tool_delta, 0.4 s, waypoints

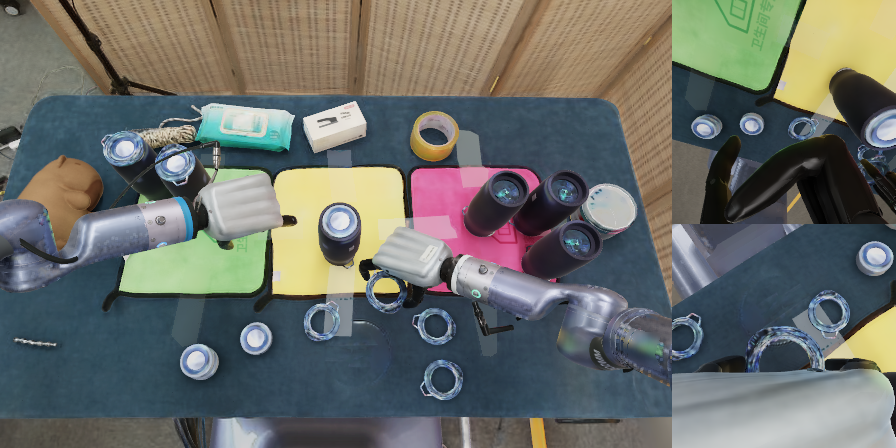R 89 724 155, -26 88 -40, -82 2 57, 68, tips -10 88 128, -20 143 143, -27 81 91, -40 84 74, -56 80 64. L -123 645 230, 8 98 -20, 93 0 37, 86, tips 21 76 136, 33 148 144, 34 79 85, 49 83 74, 61 81 59. Camera 865, 0 94 35, 100 0 0

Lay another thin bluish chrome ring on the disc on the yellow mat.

R483520455498498503487t500500500 L501493499500501500508t500500500i500500500
